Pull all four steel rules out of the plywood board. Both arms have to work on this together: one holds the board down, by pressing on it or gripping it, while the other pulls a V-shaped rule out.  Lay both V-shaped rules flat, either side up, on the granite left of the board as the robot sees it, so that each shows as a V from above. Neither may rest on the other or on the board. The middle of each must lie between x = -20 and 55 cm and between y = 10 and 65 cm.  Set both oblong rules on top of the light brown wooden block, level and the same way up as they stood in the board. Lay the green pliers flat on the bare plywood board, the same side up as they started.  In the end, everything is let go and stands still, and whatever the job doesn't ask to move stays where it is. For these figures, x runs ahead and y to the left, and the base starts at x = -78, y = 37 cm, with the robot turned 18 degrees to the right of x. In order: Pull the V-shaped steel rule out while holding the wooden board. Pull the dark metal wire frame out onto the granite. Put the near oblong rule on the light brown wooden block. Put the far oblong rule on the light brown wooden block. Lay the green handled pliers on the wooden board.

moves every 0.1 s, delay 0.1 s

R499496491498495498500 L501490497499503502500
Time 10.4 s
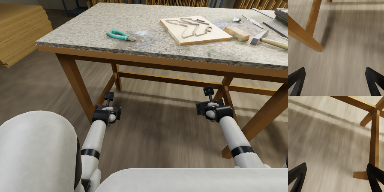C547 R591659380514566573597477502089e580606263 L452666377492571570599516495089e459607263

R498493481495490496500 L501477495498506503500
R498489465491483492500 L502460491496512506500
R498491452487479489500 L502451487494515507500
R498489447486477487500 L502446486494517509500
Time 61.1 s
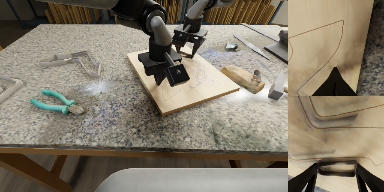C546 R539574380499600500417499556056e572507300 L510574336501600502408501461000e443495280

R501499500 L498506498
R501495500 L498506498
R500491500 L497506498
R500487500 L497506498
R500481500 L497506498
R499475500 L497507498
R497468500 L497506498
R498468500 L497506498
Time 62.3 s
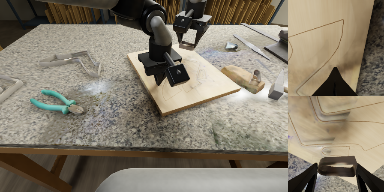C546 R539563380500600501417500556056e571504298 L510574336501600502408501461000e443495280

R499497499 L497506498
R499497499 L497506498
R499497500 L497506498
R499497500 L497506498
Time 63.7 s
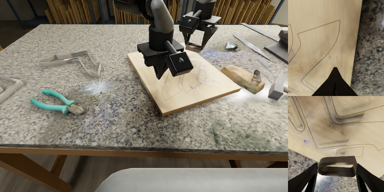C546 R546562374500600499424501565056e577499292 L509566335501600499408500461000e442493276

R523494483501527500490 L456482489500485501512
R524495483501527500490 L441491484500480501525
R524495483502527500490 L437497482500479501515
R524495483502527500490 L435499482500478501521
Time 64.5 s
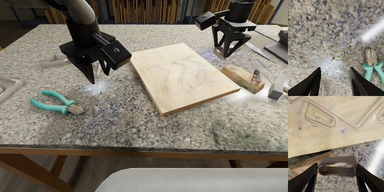C546 R565560358499600499496501600056e585488273 L464559323501600500442501418050e428494241

R524496483501527499490 L437499481499479501515
R523497483501525499490 L449505485500483500515
R521499485501523500490e508500488 L460511489500486500508
R520504485501523500490e510502491 L481509493499493500500
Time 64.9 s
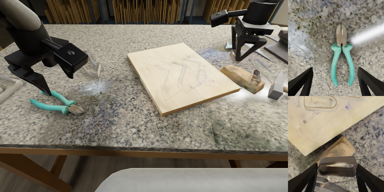C546 R572559352500600500527500596056e587486267 L446561317501600500461500408068e426498229

R520508486501523500490 L493503498
R512520491500513500490
R506529496500504499490
R502526498
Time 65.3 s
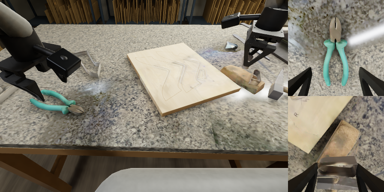C546 R578562348500600502549498587056e590487265 L443562316501600499465500406070e425499227

R502517498
R503507500
R502505499
R502504499
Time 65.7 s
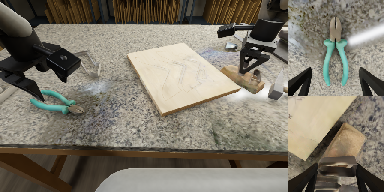C546 R578567348500600501549499587056e591489267 L442562316501600500465500406070e425499227

R502504499
R503503499
R503503499
R502503500
R501503500
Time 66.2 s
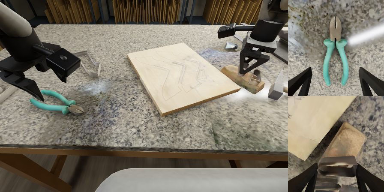C546 R578567348500600502549499587056e591489267 L442562316500600500465500406070e425499227

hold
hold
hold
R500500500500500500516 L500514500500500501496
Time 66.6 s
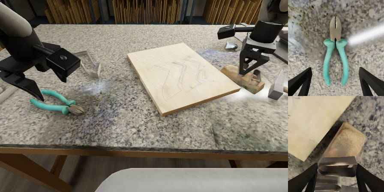C546 R578568348500600501549499587056e591489267 L442562316500600500465500406070e425499227

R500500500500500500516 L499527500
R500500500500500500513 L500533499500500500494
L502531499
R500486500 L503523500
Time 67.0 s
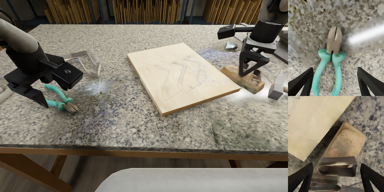C546 R578568348500600501549499587070e591489267 L441571316499600501466500406064e425500228

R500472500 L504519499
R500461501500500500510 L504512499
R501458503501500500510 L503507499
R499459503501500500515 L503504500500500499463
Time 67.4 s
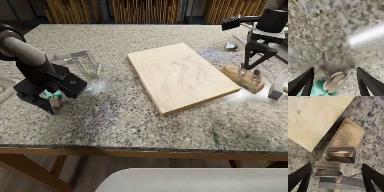C546 R579558346499600499550501587079e589486264 L441577316499600500466500406063e424500230

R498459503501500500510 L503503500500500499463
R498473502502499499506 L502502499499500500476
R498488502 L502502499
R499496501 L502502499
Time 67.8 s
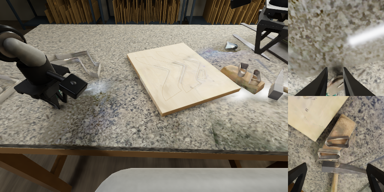C546 R579548347500600500550500587089e587484262 L441577317499600501466500406023e424500230

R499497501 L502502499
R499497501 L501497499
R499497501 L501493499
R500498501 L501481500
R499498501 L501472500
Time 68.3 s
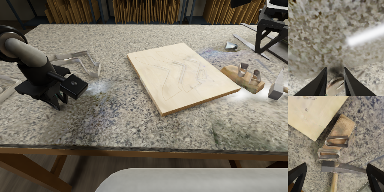C546 R579548347500600501550499587089e587484261 L441577316499600498466498406024e424500230

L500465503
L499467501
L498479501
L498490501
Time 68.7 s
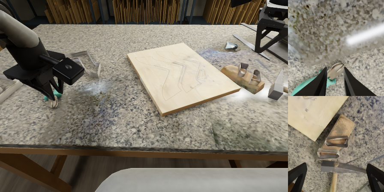C546 R579547347500600501550499587089e587484261 L442566316499600499465498406024e425499228

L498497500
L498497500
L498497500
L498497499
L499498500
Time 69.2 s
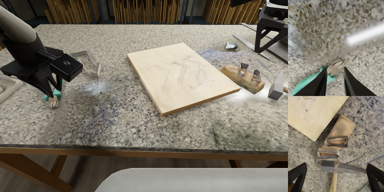C546 R579547347500600501550499587089e587484261 L442565316499600499465499406024e425499228

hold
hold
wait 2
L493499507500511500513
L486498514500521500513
